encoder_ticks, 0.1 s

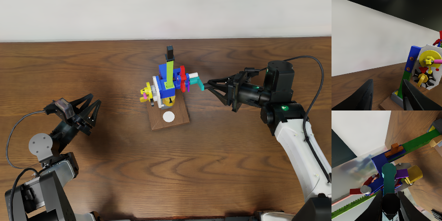R joints 2 87 65 -13 -54 82, 395 -104 269, 46 82 -35, -47 -10 -87, 16. L joints 23 92 26 80 62 -24, 367 245 244, 77 -63 11, -64 -75 19, 32. Camera 50 42 932, 38 -1 -93, -3 -100 0
2068,3037,2785,1902,1437,2979,16,2304,3099,2345,2959,2750,1777,32

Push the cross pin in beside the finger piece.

2064,3036,2778,1905,1430,2980,0,2304,3099,2345,2959,2750,1777,33
